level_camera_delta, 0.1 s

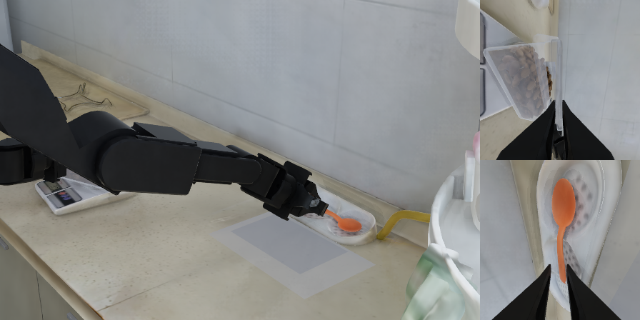R 143 588 1175, 65 58 50, -46 82 -35, 24. L -323 490 1235, 57 13 81, 6 -99 12, 10. Camera 621, 0 39 92, 100 0 0

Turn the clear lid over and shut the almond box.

R501501498498500499501 L499500501500500500493
